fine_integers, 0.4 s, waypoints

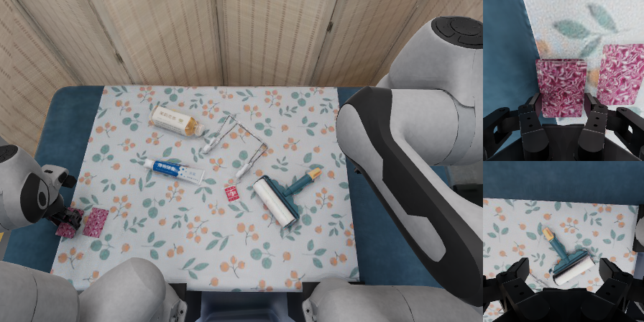R 329 -250 312, 0 1 -100, -100 0 0, 85. L 231 536 25, -26 6 -96, -22 -97 0, 52. Camera 66 3 884, 39 0 -92, -1 -100 -1
32862,-25028,31164,-22202,22153,190,8491,23148,53554,2462,-30645,3496,4215,5227

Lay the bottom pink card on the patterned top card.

32861,-25030,31164,-22202,22154,191,8489,23255,53717,2311,-30631,3484,4206,4445
